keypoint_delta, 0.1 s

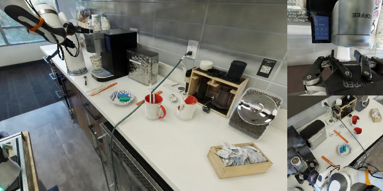R -363 163 1045, 60 18 78, -79 1 61, 64. Camera 515, 1 54 84, 100 -1 0

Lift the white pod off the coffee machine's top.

R515504521498500502506499497
